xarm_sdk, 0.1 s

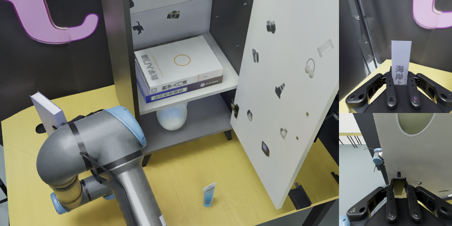R 268 -223 557, -2 82 -57, 100 3 0, 33. L 739 415 195, 86 41 -30, 43 -90 0, 35. Camera -190 322 1307, 60 -20 -77, -32 -95 0
right.set_servo_cartesian([268.4, -222.7, 557.2, 179.8, -55.1, 91.7])
right.set_gripper_position(317)
left.set_servo_cartesian([738.8, 415.3, 195.0, -179.7, -72.7, 24.9])
left.set_gripper_position(343)

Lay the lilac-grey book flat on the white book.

right.set_servo_cartesian([268.4, -222.7, 557.2, 179.7, -55.1, 91.8])
right.set_gripper_position(0)
left.set_servo_cartesian([731.7, 413.8, 201.0, -179.8, -72.9, 27.1])
left.set_gripper_position(3)
